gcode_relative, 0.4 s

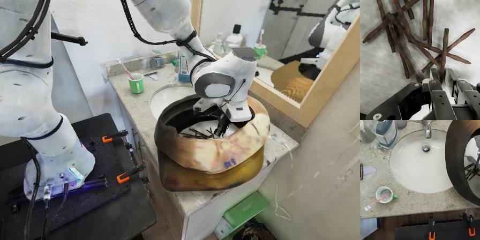R 528 -190 21, 0 0 -100, 91 41 0, 16. Camera 128 -498 565, 40 60 -69, 85 -52 3

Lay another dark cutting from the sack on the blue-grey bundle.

G91 G1 X0.6 Y0.2 Z-0.3 A0.0 B-0.1 C0.1 S16.2
